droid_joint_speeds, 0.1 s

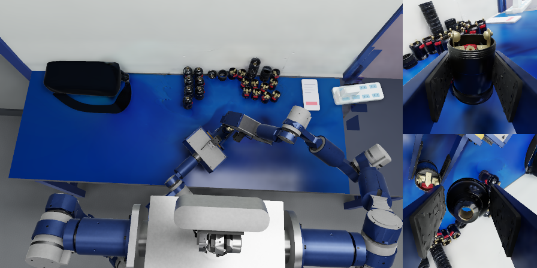R joints -49 72 40 -115 38 85 -97, 404 -52 179, 40 47 -79, 17 81 57, 40. L joints -66 -108 134 -86 46 5 -3, 417 -57 70, 73 -64 -22, -68 -69 -24, 35. Camera 1 37 1297, 30 0 -95, 5 -100 1

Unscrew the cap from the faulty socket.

[0.00, 0.00, 0.00, 0.00, 0.00, 0.00, 0.00, 1.00, 0.04, -0.11, 0.00, 0.09, -0.12, -0.02, -0.10, 1.00]
